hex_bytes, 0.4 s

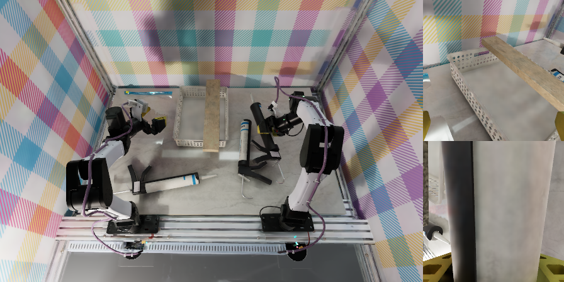R 222 856 553, -64 76 7, 76 62 20, 49. L -239 777 595, 63 26 73, 77 -17 -61, 99. Camera 980, -1 86 51, 100 1 0

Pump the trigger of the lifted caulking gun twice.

7DB6138E295386A895F1B83EA3B7916E485B801002
